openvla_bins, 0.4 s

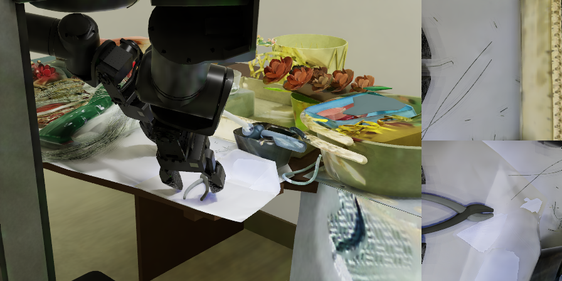R -26 90 1145, 15 52 84, 97 8 -22, 59. L -96 11 1351, 35 64 68, 77 22 -60, 17. Camera 500, 0 -94 -35

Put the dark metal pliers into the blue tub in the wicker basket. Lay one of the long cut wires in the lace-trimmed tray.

129 128 128 128 128 127 0 128 128 128 128 127 129 0
